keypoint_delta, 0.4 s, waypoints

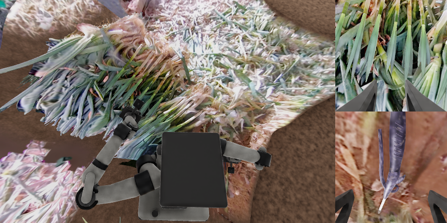R 465 1441 322, 0 100 7, -100 -1 6, 89. L -188 894 481, 4 61 79, 84 41 -36, 33. Camera 1558, 0 89 46, 100 0 0

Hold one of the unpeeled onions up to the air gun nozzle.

R503523500506500481498502488 L500500500504502498496498502
